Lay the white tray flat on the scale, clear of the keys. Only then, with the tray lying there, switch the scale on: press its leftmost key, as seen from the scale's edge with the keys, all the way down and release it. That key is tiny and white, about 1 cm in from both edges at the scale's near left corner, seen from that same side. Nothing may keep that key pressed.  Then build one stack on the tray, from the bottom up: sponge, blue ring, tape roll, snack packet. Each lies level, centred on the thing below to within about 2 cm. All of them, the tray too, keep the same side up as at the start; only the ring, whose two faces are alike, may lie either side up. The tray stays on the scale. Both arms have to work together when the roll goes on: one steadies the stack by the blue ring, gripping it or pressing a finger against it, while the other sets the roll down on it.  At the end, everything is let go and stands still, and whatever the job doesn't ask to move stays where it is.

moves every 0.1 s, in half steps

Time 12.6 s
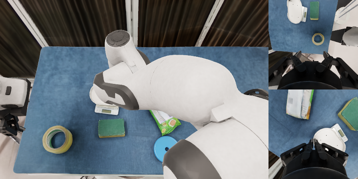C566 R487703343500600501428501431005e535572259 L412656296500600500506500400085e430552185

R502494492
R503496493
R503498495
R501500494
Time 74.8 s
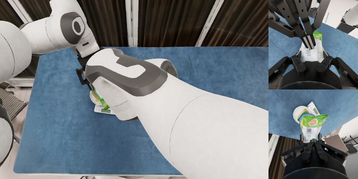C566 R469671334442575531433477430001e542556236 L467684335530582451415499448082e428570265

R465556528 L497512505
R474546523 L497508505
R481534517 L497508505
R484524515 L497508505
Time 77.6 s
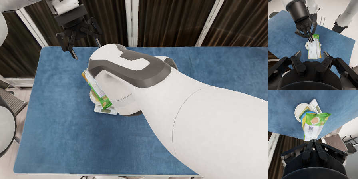C566 R471668336441574533433478429003e543556236 L458655352531582452414503449085e426574268

R559422450496502498540 L489504504495496506500
R553434452496502498540 L489502504495496506500
R546444458496502500540 L491502505496498505500
R542452462496502500540 L496502505
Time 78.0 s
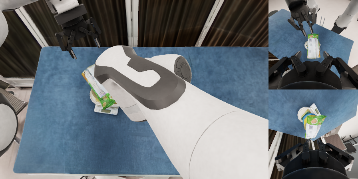C566 R476661332441574533433478429033e545552226 L456655353530582451414500448085e426575269

R535462468496502500540
R532466471496500500540
R529468472496500498539
R528466473496500498531 L504498497
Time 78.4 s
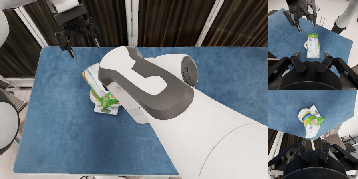C566 R478658331441574533433478429066e546551222 L456656353530582450415500448085e425576270

R528466473496502500523 L504498497
R528464473496502500514
R525470474496502500506
R523474475
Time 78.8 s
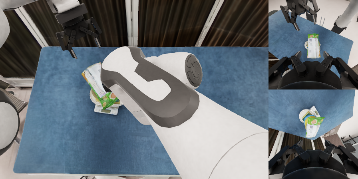C566 R480656330441574533433478429085e546550220 L457655353530582450414500448085e425576270

R520478476
R517480477
R517482479
R517482482
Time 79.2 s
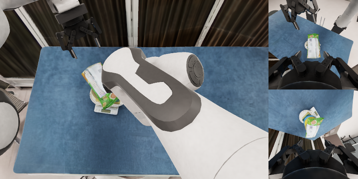C566 R481656329441574532433477429085e546550218 L457655353530582450414500448085e425576270

R515482483
R510484487
R504490491
R498496495
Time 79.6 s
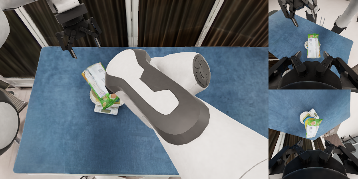C566 R483653327441575532432477430085e547549214 L457655353530582450414500448085e425576270

R496502498
R495504502
R496504505
R497504505
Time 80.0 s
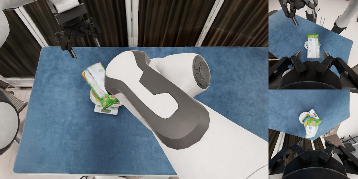C566 R482653327441575532433477430085e547549213 L456655353530582450415500448085e425576270

R497504505
R497504505
R497504505
R497504505
R497502505
R498500508
R498498508
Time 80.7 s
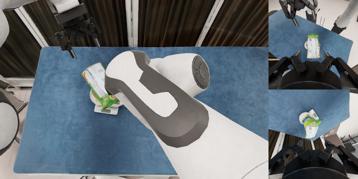C566 R482654327441575531433476430085e547549214 L456655353530582450414500448085e425576270

R498498508
R499498506
hold
hold
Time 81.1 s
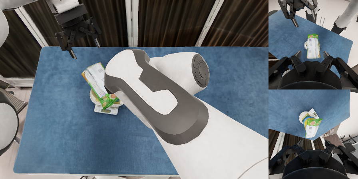C566 R482653327441575531433476430085e547549214 L456655353530581450414500448085e425576270

hold
hold
hold
hold
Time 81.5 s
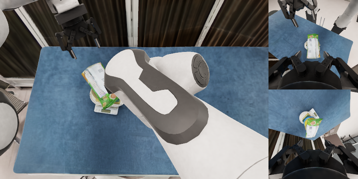C566 R482653328441575532432477430085e547549214 L456655353530581450414500448085e425576270

hold
hold
hold
hold
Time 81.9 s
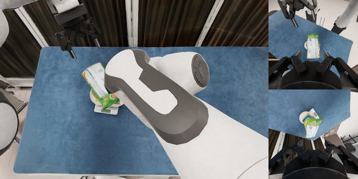C566 R482653328441575532432477430085e547549214 L456655353530581450414500448085e425576270

hold
hold
hold
hold
